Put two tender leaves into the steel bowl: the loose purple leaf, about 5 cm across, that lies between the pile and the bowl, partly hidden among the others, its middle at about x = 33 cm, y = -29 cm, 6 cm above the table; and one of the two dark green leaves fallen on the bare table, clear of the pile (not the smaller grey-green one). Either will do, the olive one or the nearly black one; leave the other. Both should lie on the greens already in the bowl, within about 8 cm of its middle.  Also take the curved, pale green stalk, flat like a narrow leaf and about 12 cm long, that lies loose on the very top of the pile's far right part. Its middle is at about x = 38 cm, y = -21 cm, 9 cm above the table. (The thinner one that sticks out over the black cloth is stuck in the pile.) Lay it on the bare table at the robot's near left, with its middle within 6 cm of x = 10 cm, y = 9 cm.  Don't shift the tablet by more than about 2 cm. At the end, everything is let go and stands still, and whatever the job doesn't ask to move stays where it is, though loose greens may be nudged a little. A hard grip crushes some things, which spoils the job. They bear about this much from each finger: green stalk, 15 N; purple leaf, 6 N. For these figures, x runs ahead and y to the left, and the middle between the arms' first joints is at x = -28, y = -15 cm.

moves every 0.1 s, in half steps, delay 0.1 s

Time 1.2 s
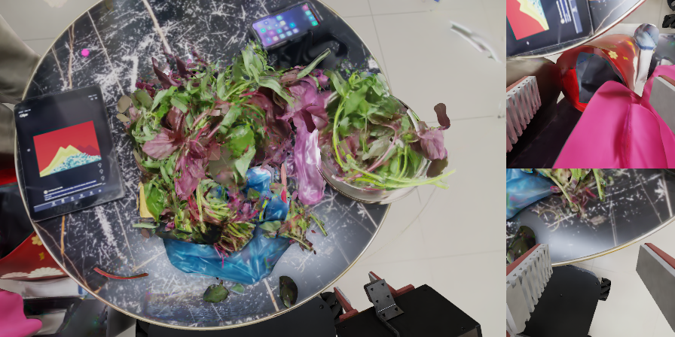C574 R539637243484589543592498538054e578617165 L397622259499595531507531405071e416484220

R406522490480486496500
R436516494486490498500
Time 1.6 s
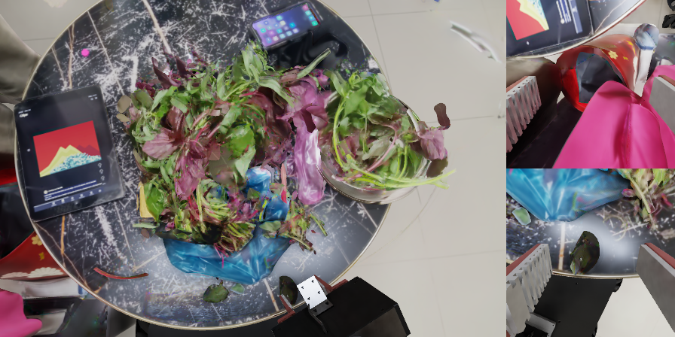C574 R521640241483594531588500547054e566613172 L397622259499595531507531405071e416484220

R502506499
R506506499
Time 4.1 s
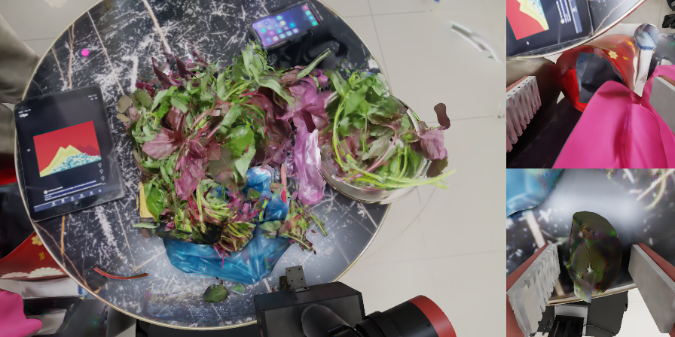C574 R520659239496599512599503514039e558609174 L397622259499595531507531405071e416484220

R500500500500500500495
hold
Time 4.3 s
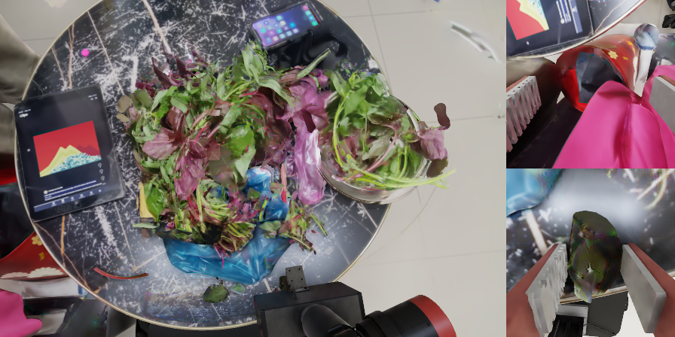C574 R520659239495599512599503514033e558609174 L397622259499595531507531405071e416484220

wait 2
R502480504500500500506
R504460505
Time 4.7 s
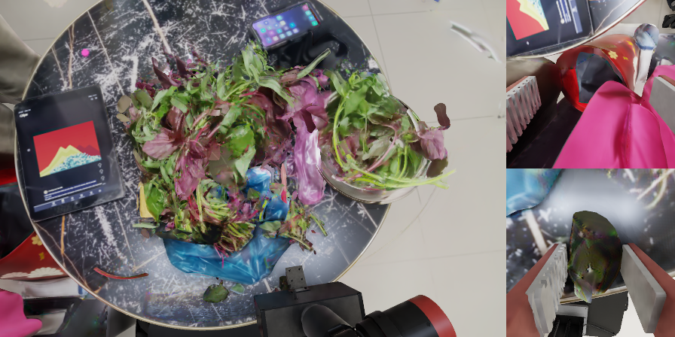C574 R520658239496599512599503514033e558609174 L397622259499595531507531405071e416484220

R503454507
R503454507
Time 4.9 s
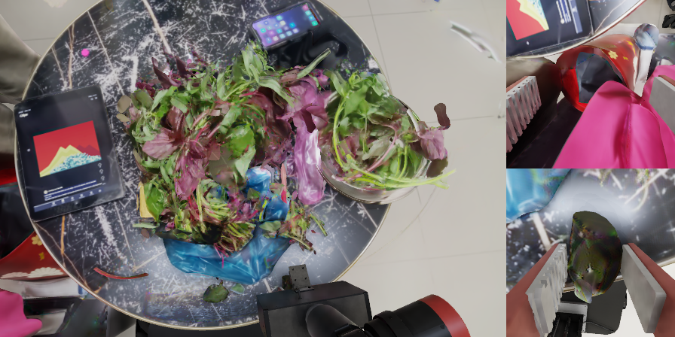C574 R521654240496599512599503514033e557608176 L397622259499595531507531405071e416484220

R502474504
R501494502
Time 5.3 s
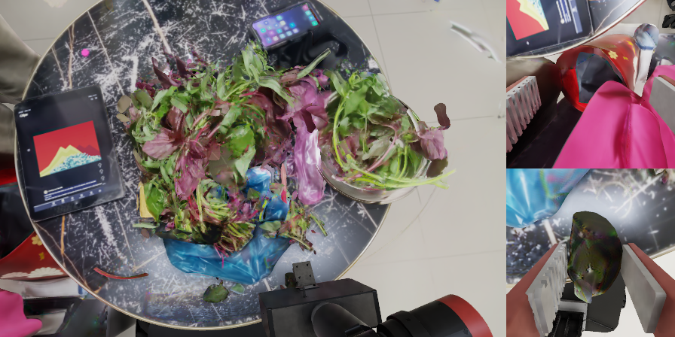C574 R521649241495599512599503514033e556607178 L397622259499595531507531405071e416484220

R508490512502498499500
R515480524504498498500
R534460551509498500500
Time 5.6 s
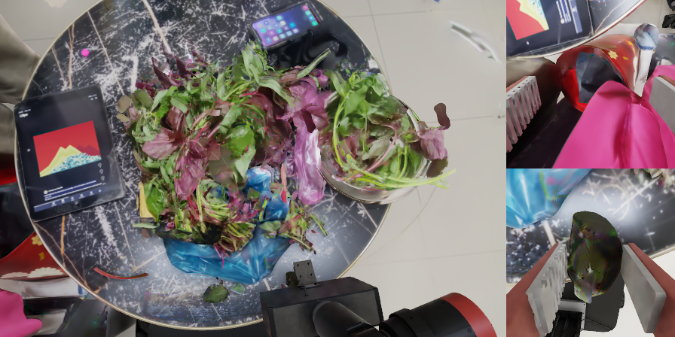C574 R522648242496599513599502515033e556607180 L397622259499595531507531405071e416484220

R550444572513496501500
R562440589513496501500
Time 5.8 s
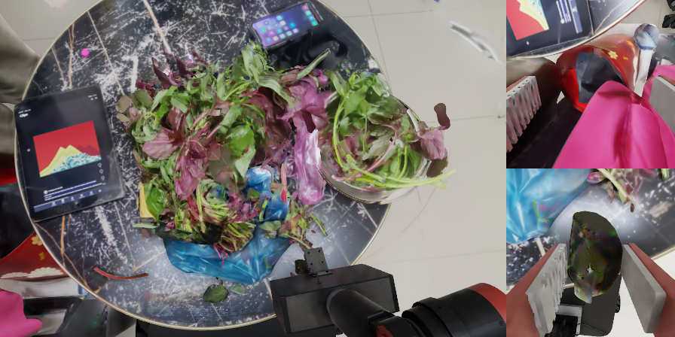C574 R526643248496598517599502516033e558607184 L397622259499595531507531405071e416484220

R569440601513496501500
R577454608511498500500
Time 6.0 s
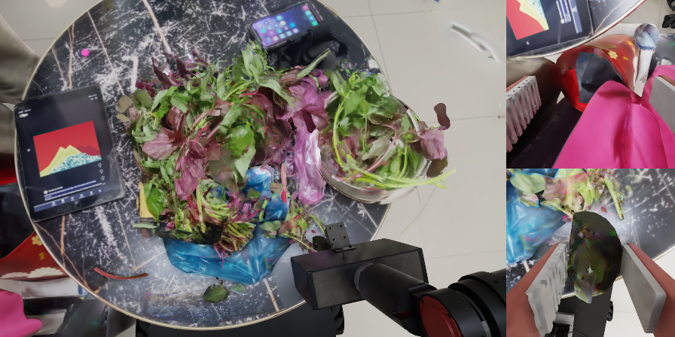C574 R533637259495598521598501519033e561606192 L397622259499595531507531405071e416484220

R578468612508498499500
R581486613
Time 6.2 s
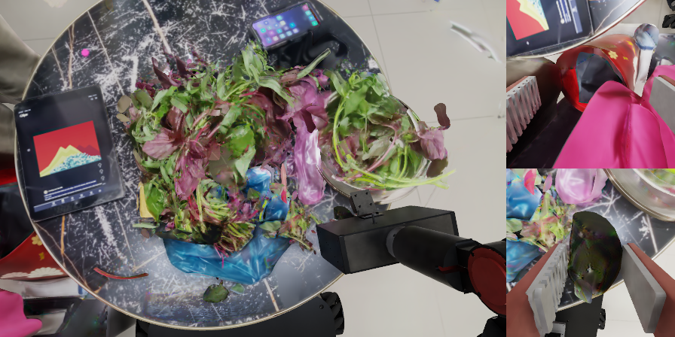C574 R542632270495597525598500520033e565604201 L397622259499595531507531405071e416484220

R582500615
R576510606
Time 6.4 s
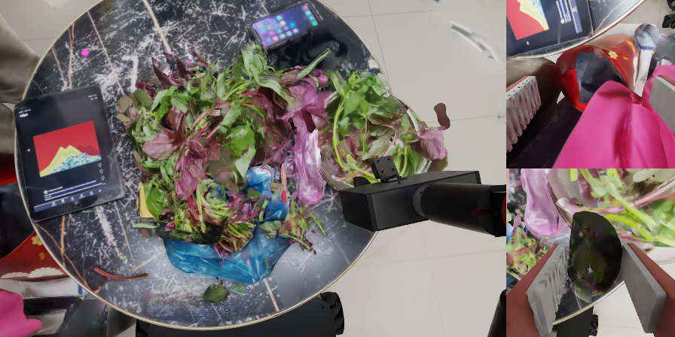C574 R550632282495597526598499520033e570601210 L397622259499595531507531405071e416484220

R571516600
R547536566
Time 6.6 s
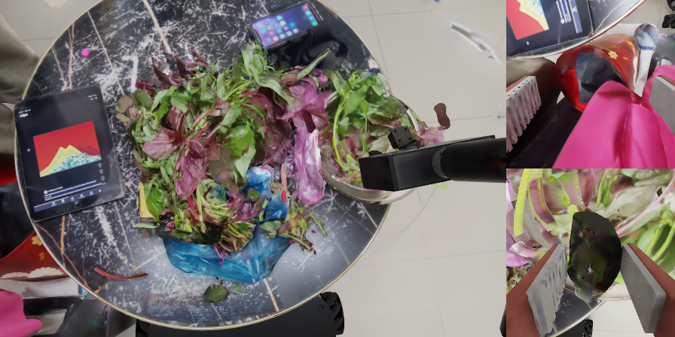C574 R558633294496597526598499520033e575598216 L397622259499595531507531405071e416484220

R527554536
R510554513
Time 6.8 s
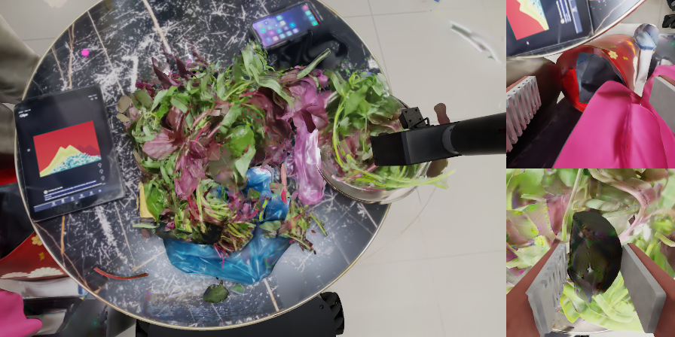C574 R563637301496596527598499519033e579597219 L397622259499595531507531405071e416484220

R503542503
R500522500
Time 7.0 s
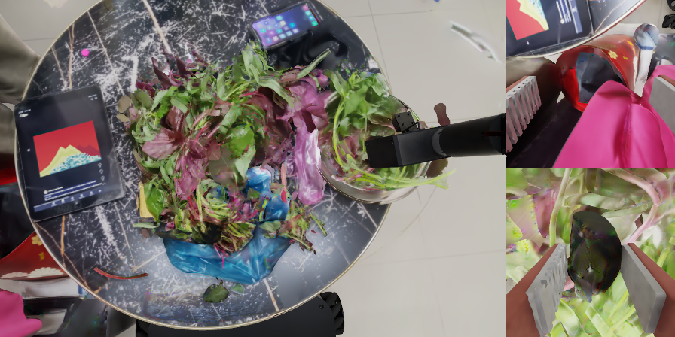C574 R563643302496596526598499520033e579598218 L397622259499595531507531405071e416484220

R500506500
hold
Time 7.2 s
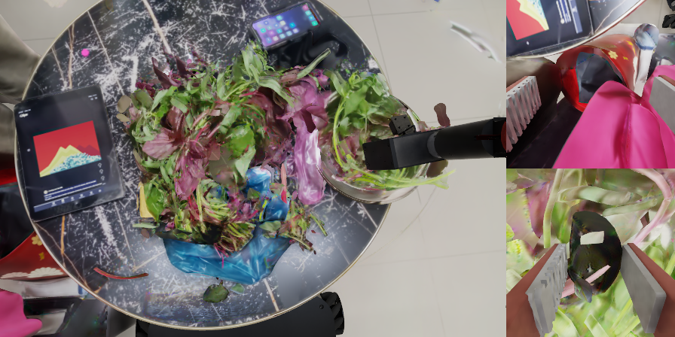C574 R563645301496596526598499520033e580598218 L397622259499595531507531405071e416484220

hold
hold
R500496500500500500515
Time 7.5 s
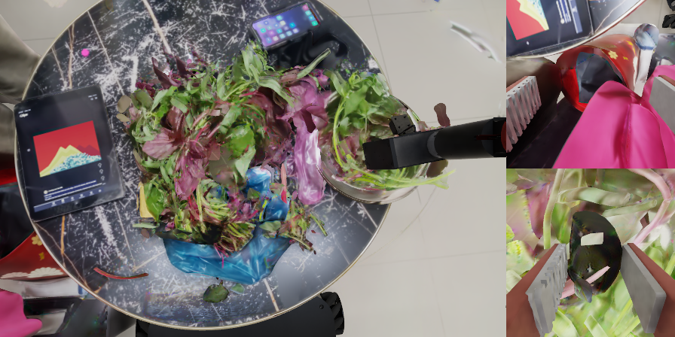C574 R563645302496596526598499520033e580598218 L397622259499595531507531405071e416484220

R500494500500500500515
R498480501501500502508
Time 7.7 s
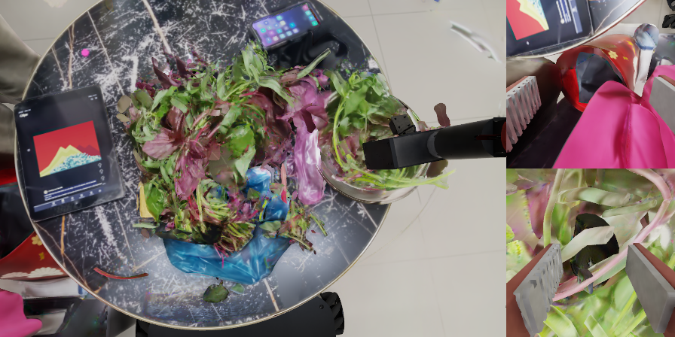C574 R563645302496596526598499520044e580598218 L397622259499595531507531405071e416484220

R496464502
R471450513501498506517
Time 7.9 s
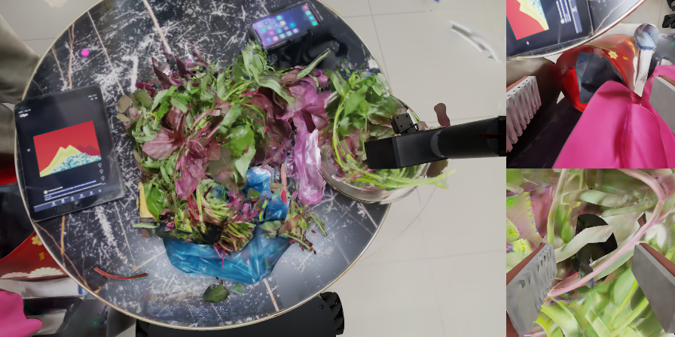C574 R563642301495596526598500520048e579597219 L397622259499595531507531405071e416484220

R447440524499494512517
R413458541499490518508
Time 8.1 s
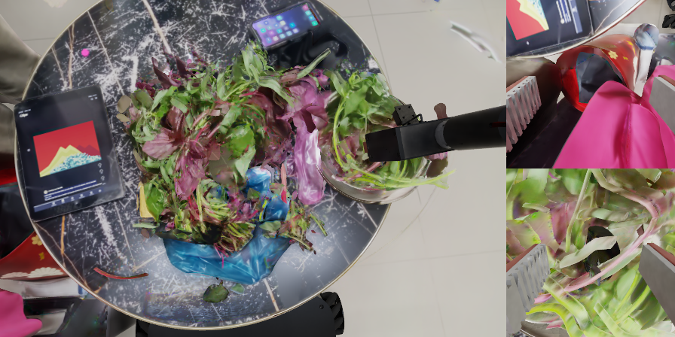C574 R560636303492596526598502521061e578594222 L397622259499595531507531405071e416484220

R388480552500486524500
R398500546499488522500
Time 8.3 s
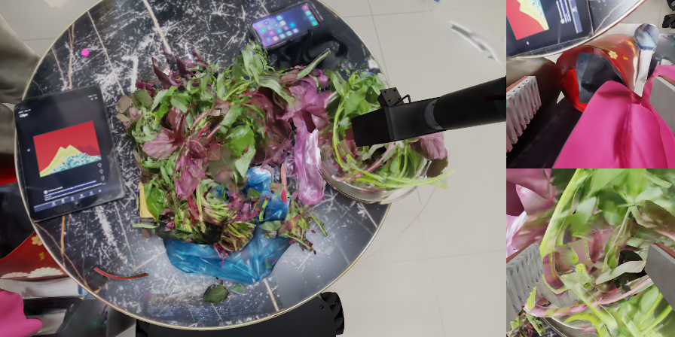C574 R549633308484595525596510525065e575589226 L397622259499595531507531405071e416484220

R418512541500492515500
R451524527501496508500
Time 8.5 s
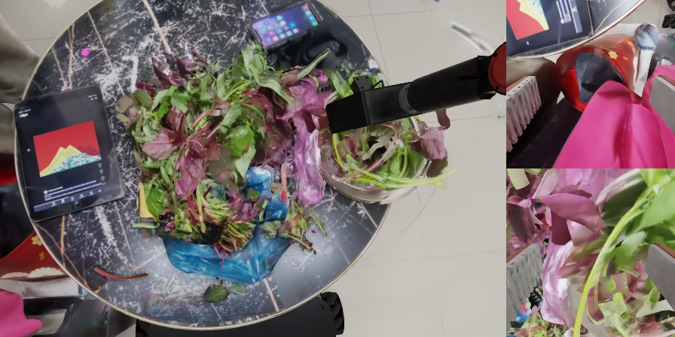C574 R539634313475594524594517529065e574583229 L397622259499595531507531405071e416484220

R478530514
R492518506
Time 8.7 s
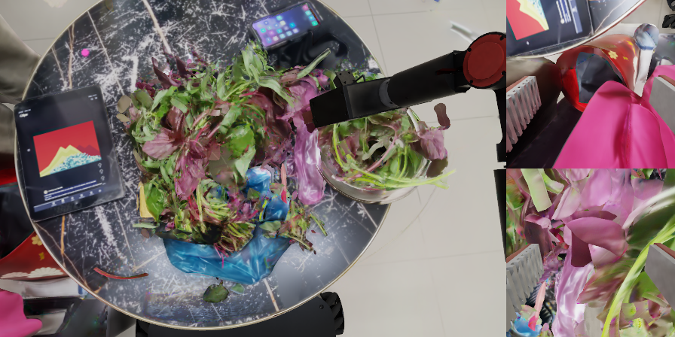C574 R534636315473593524593520530065e573581231 L397622259499595531507531405071e416484220

R498504501
hold
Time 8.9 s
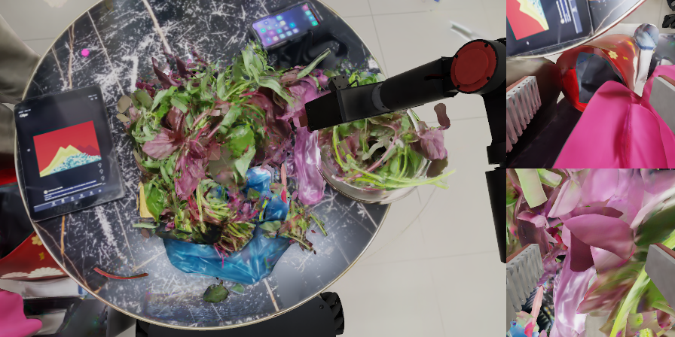C574 R533638315472593524593520530065e573581231 L397622259499595531507531405071e416484220

hold
R500514511497500499500
R500530520
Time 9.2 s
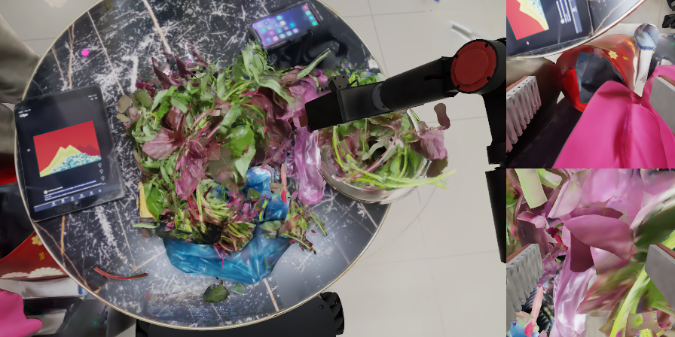C574 R533639316473593523593520530065e573580231 L397622259499595531507531405071e416484220

R499530518
R494530511
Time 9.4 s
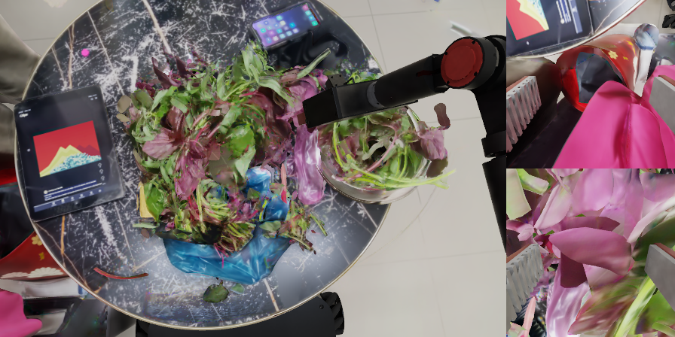C574 R533643318473594523593520530065e574577234 L397622259499595531507531405071e416484220

R496518506500502500483
R499502503500502500483
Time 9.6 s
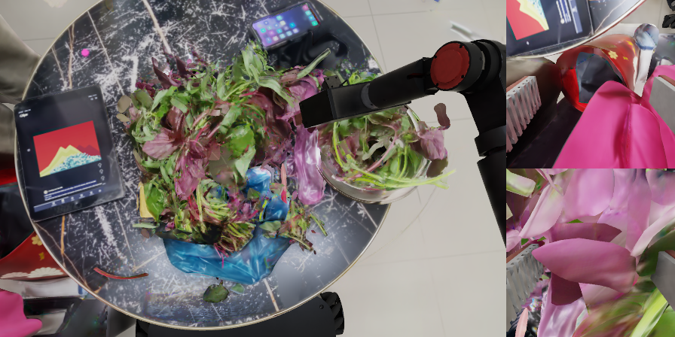C574 R532645319473593523593520530061e574576235 L397622259499595531507531405071e416484220

R500500500500500500491
hold
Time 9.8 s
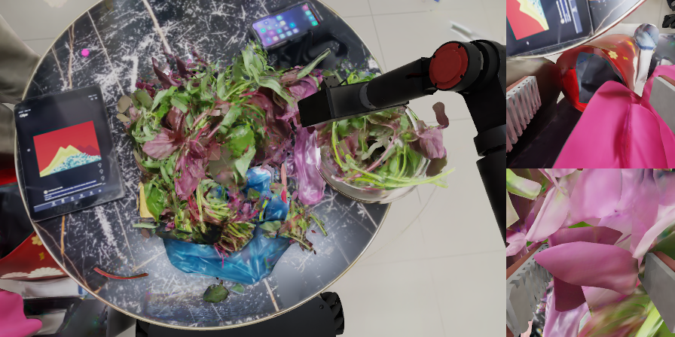C574 R532645319472593523593521529051e574576235 L397622259499595531507531405071e416484220

hold
hold
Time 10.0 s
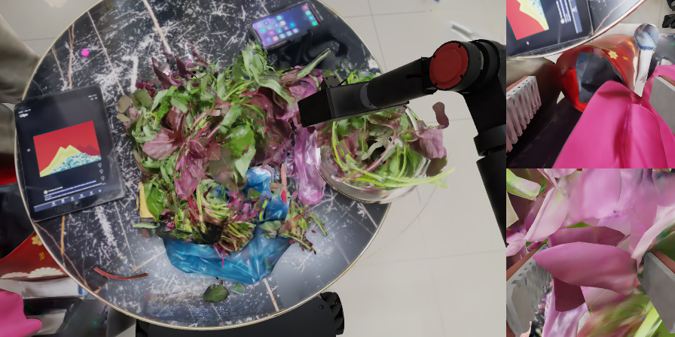C574 R532645319472593523593521529050e574576235 L397622259499595531507531405071e416484220

hold
R504482498
R504464498
R501458497
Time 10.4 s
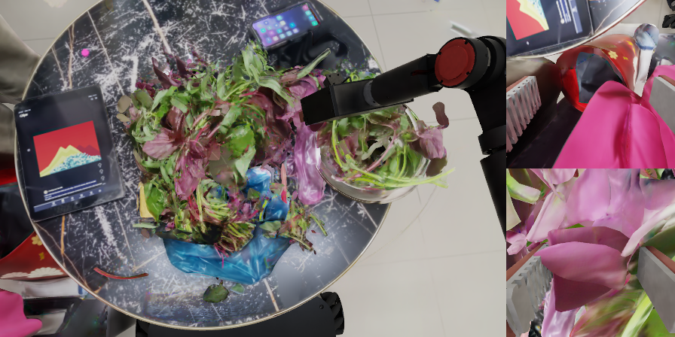C574 R533643319473593523594520529050e574576234 L397622259499595531507531405071e416484220

R503456497
R501476497
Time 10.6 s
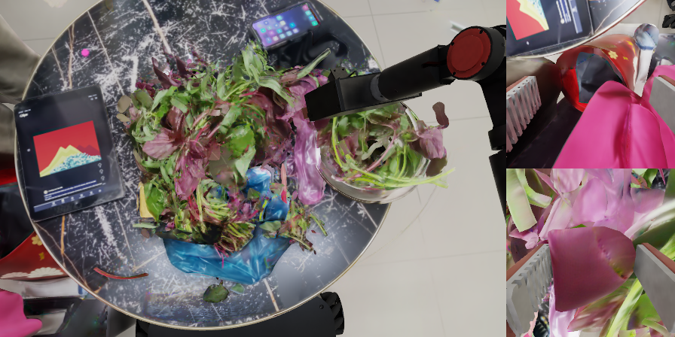C574 R534638319473593523594520529050e574576234 L397622259499595531507531405071e416484220

R497496499
R497500499
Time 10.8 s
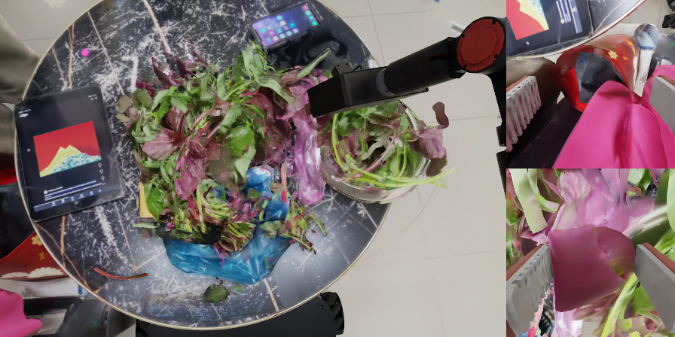C574 R534636319473593524594520529050e574576234 L397622259499595531507531405071e416484220

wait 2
R515500493498502496500
R531502486498502490500
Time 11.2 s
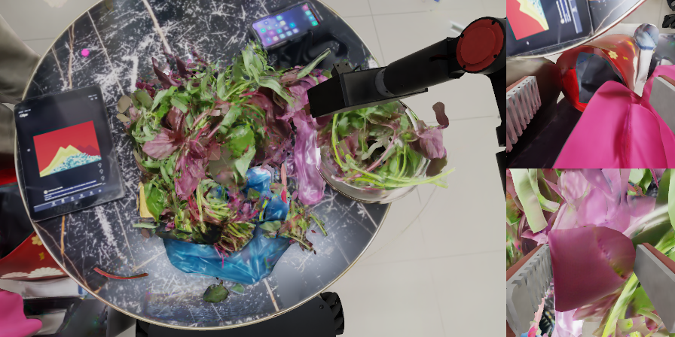C574 R534636319473593523594519529050e574576234 L397622259499595531507531405071e416484220

R559506476497502479500
R581508466497504473500
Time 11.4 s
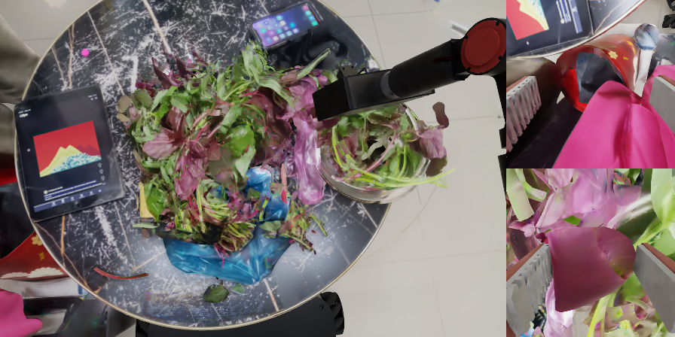C574 R539636317479595523595514528050e574578233 L397622259499595531507531405071e416484220

R568524472496504477500
R550538480497502484500
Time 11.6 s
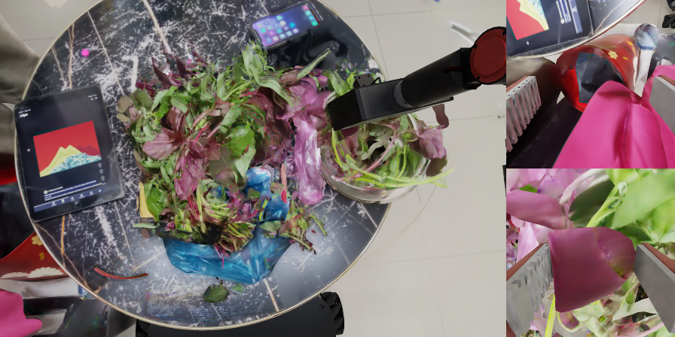C574 R547637314488597522596505527050e575581231 L397622259499595531507531405071e416484220

R527542488499500492500
R507540497
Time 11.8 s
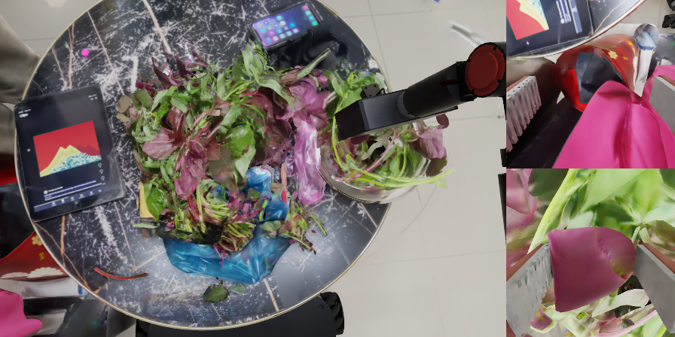C574 R551642312494598521597501526050e575584230 L397622259499595531507531405071e416484220

R500522500
R499504498
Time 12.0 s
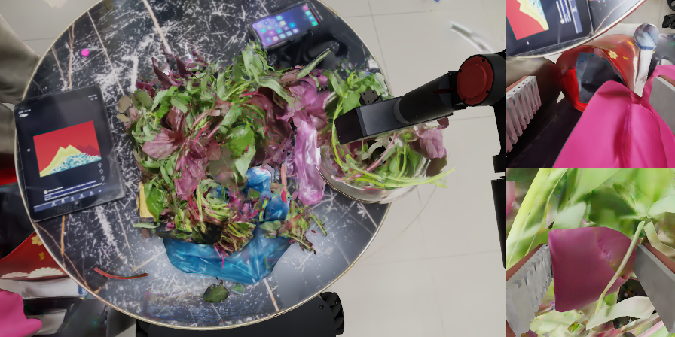C574 R552645311494598521597500526050e576585229 L397622259499595531507531405071e416484220

hold
hold
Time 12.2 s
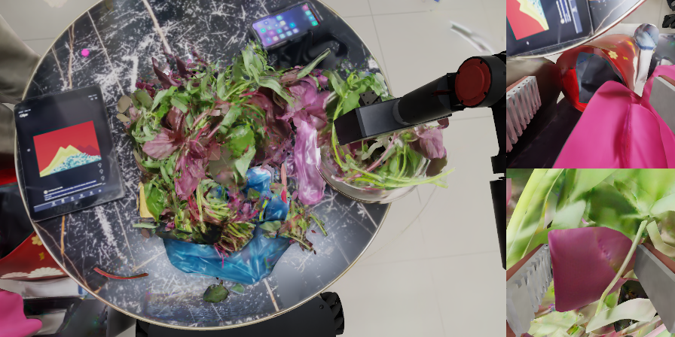C574 R552645312494598521597500526050e576585229 L397622259499595531507531405071e416484220

hold
R500498500500500500513
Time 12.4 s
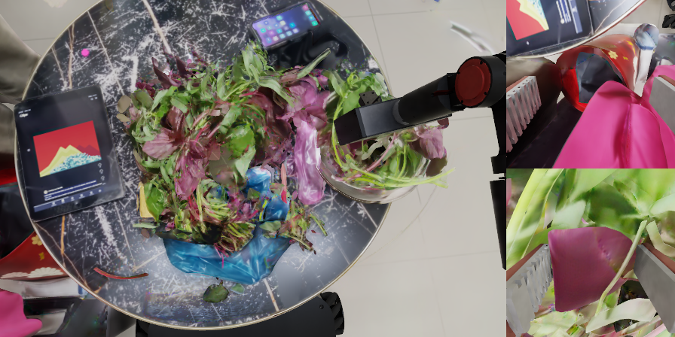C574 R552645312494598521597500526050e576585229 L397622259499595531507531405071e416484220

R500496500500500500513
R500482500500500500506
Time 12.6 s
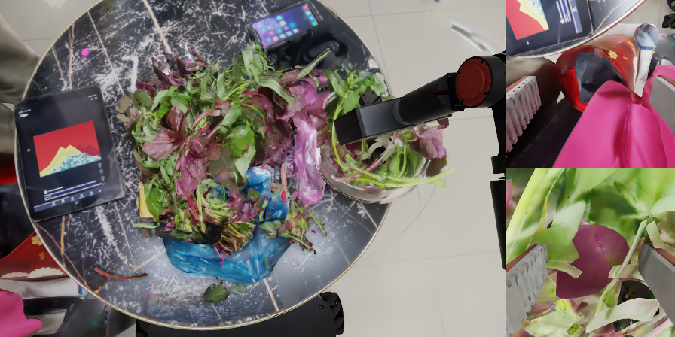C574 R552645312494598521597500526060e576585229 L397622259499595531507531405071e416484220

R500470500
R490450502503496501500
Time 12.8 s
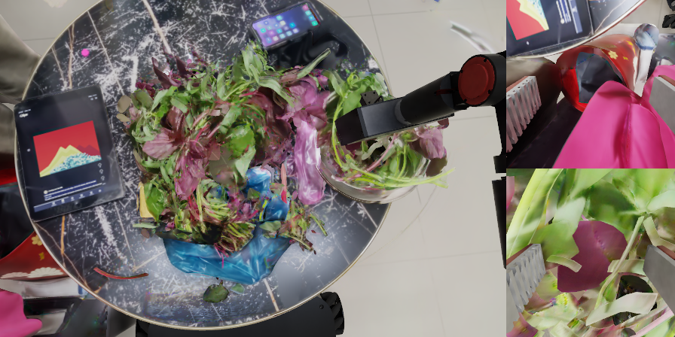C574 R552644311494598521597500526063e576585229 L397622259499595531507531405071e416484220

R481430506506492504500
R451444513514482511461
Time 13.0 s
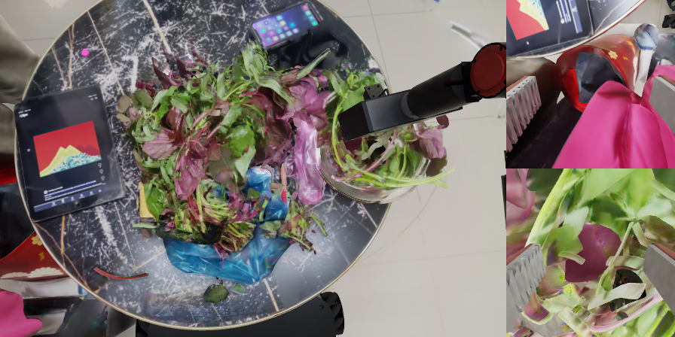C574 R551637312493597522596501528063e575584230 L397622259499595531507531405071e416484220

R427464517521472517461
R415478516525466517472
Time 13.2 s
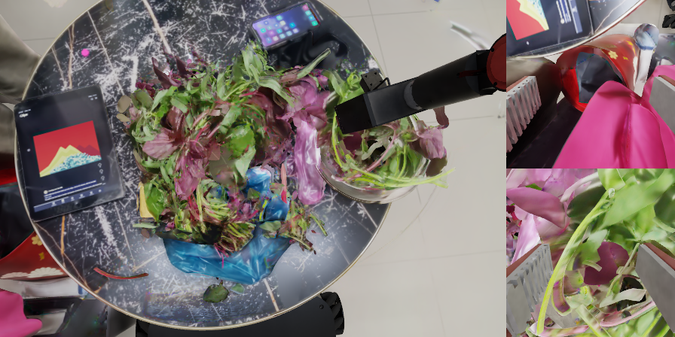C574 R545631314486595528593503537047e574584229 L397622259499595531507531405071e416484220

R410484518529464520484
R423498519521472517494
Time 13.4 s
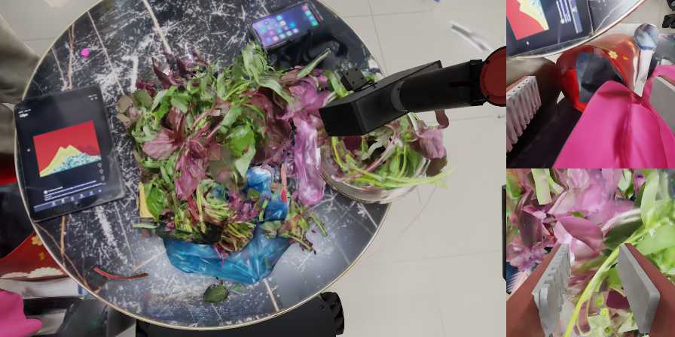C574 R535629316475590535587505550029e573586227 L397622259499595531507531405071e416484220

R436512520514482511500
R462520517507490506500
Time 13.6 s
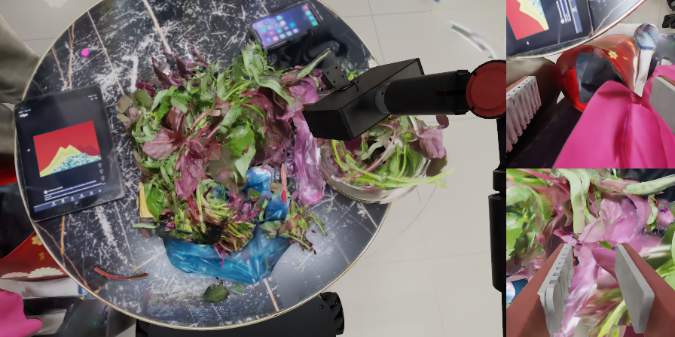C574 R527629318467586539581505558026e572588225 L397622259499595531507531405071e416484220

R482524513
R492514506
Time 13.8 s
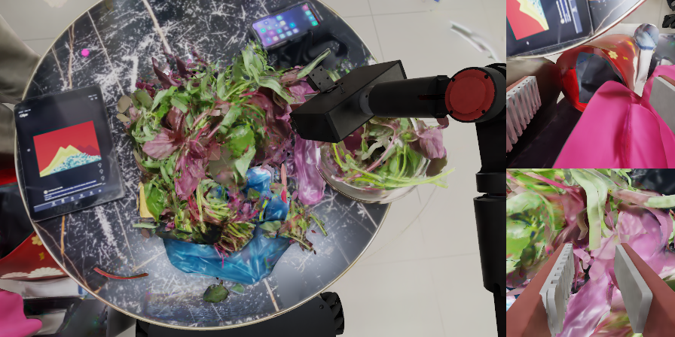C574 R523632319464585538579506561025e571587225 L397622259499595531507531405071e416484220

hold
hold
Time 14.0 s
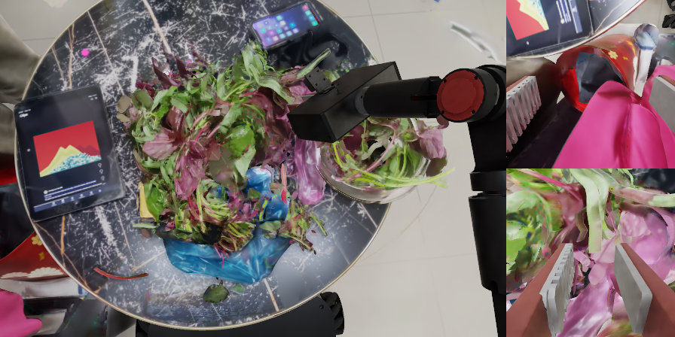C574 R523633319464585538579506561025e571587226 L397622259499595531507531405071e416484220

hold
R493512510503498501500
R488526516504496500500
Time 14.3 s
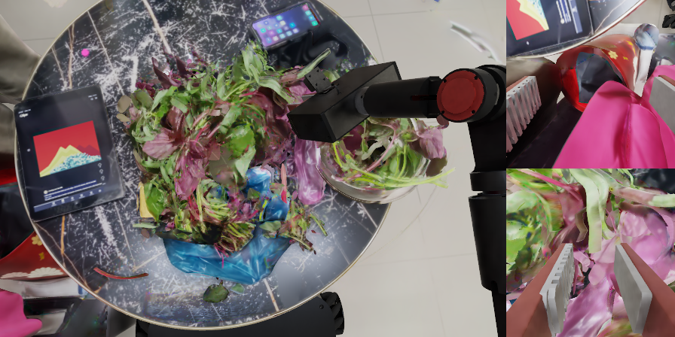C574 R523634320464585539579506561025e571587226 L397622259499595531507531405071e416484220

R486528517
R487528515
